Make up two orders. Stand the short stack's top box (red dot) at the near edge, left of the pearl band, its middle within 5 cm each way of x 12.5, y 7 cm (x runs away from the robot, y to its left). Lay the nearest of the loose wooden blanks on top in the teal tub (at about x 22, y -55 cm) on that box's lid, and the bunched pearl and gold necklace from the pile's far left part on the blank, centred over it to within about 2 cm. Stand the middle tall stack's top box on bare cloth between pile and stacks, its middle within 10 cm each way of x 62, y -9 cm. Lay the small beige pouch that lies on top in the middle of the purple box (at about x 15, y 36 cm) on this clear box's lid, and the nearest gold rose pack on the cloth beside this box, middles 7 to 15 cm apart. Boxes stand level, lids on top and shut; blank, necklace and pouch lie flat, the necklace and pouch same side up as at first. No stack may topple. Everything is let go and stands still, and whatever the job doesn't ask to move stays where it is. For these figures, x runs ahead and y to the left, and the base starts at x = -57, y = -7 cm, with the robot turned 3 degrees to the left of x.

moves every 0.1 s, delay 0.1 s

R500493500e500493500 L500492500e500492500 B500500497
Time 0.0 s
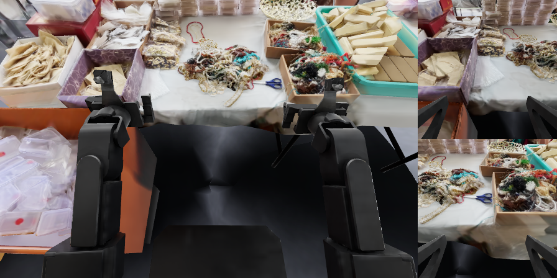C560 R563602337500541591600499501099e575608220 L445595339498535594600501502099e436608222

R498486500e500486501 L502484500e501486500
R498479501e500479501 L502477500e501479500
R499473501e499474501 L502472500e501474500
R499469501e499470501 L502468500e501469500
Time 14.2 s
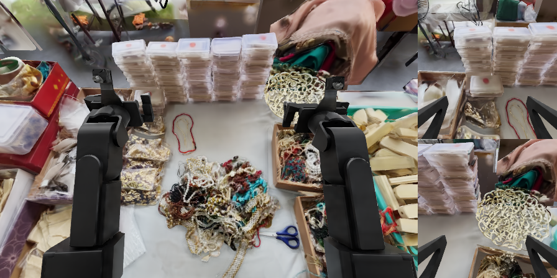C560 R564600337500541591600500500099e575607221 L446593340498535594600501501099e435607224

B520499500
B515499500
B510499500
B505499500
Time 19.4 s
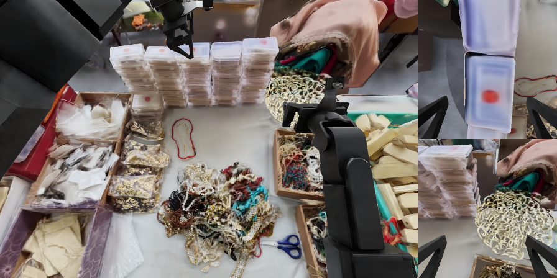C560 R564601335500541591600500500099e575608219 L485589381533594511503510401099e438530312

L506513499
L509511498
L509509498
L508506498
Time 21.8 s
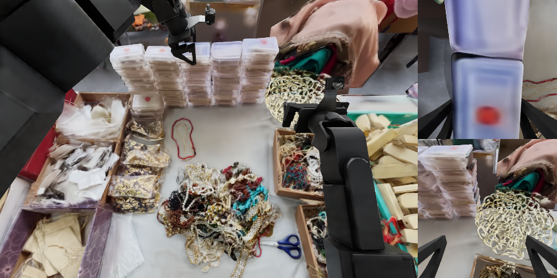C560 R564601335500541591600500500099e575608219 L487596381534593510502510401072e443530313

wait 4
R500492500e500492500 L499492500e498493500
R500485500e500485500 L499485500e498486500
R500479500e500479500 L500479500e498480500
R500474499e500473499 L500473500e498474500
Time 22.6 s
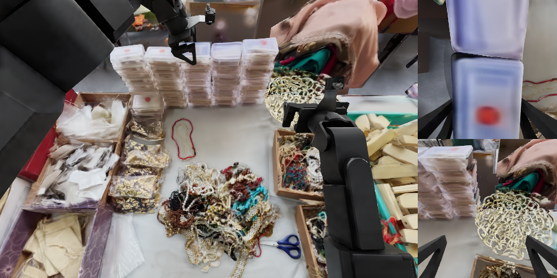C560 R564600335500541591600500500099e575607219 L487595381534593510502510401072e443529313

R500469500e500469500 L500469500e498470500
R500468500e500467500 L500467500e499468500
R500471500e500471499 L497473501e499472500
R500475500e500474498 L497475502e498476499
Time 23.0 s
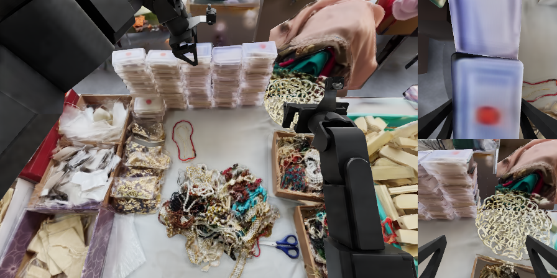C560 R563601338499542591600500501099e576608222 L485596382532594510502509400072e442530315

R500478500e500477499 L503475501e498479499
R500479500e500480499 L501479500e498481500
R500482500e500483499 L500483500e498483500
R500485500e500486499 L500486500e498486500
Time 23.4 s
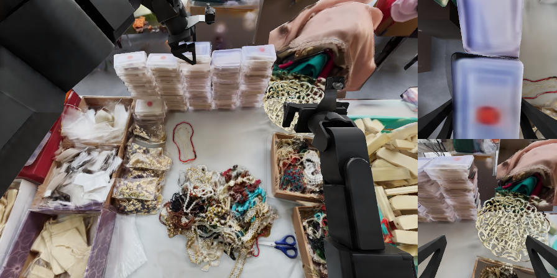C560 R562595338501541591600500500099e573602222 L485590384534594510502510401072e441524317

R500489500e500489499 L499490500e498489500
R500492500 L500492500
R500495499 L496497500
R500496499 L499497501
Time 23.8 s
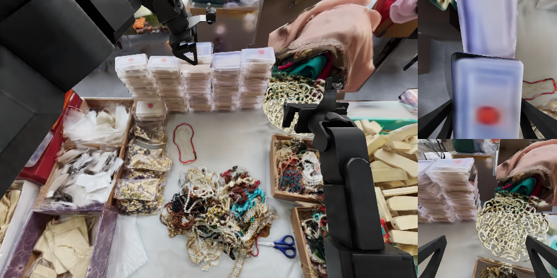C560 R566599333500542591600500500099e578605217 L490593378534593509503509400072e445527311

R500496500 L500497501
R500495500 L499497501
R500496500 L499497501
R500496500 L499497501
R500497500 L499497501
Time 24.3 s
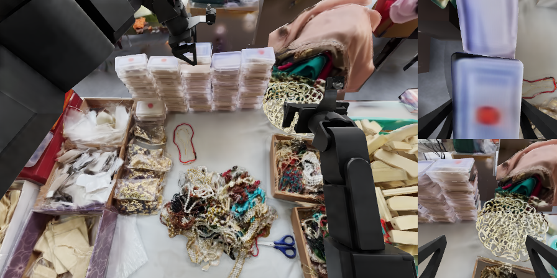C560 R566598333500542591600500500099e578605217 L490593378534593509502509400072e445527311

L499497501
L499497501
L498497501
L499497501
